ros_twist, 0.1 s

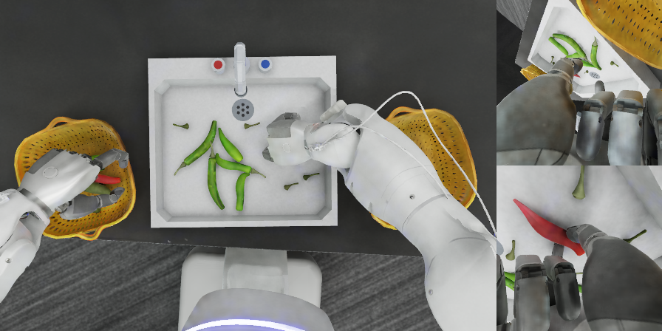R 464 -75 17, 17 -1 -99, -3 -100 0, 14, tips -43 -83 193, -42 -103 192, -24 -75 101, -4 -76 95, 16 -83 86. L 396 240 160, -3 -37 -93, 100 -9 0, 36, tips -47 71 200, -45 114 199, -21 73 101, -1 75 98, 17 80 87. Camera 435 -1 856, -2 1 -100, 1 -100 -1

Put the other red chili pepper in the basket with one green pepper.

right_twist: {linear: {x: 0.006, y: -0.029, z: 0.099}, angular: {x: 0.06, y: 0.02, z: -0.12}}
right_gripper: {position: 0.014}
right_thumb: {thumb_x: 0.000, thumb_y: 0.000, thumb_z: 0.000}
right_index: {index_x: 0.000, index_y: 0.000, index_z: 0.000}
right_middle: {middle_x: 0.000, middle_y: 0.000, middle_z: 0.000}
right_ring: {ring_x: 0.000, ring_y: 0.000, ring_z: 0.000}
right_little: {little_x: 0.000, little_y: 0.000, little_z: 0.000}
left_twist: {linear: {x: 0.000, y: 0.000, z: 0.000}, angular: {x: 0.00, y: 0.00, z: 0.00}}
left_gripper: {position: 0.038}
left_thumb: {thumb_x: 0.000, thumb_y: 0.000, thumb_z: 0.000}
left_index: {index_x: 0.000, index_y: 0.000, index_z: 0.000}
left_middle: {middle_x: 0.000, middle_y: 0.000, middle_z: 0.000}
left_ring: {ring_x: 0.000, ring_y: 0.000, ring_z: 0.000}
left_little: {little_x: 0.000, little_y: 0.000, little_z: 0.000}
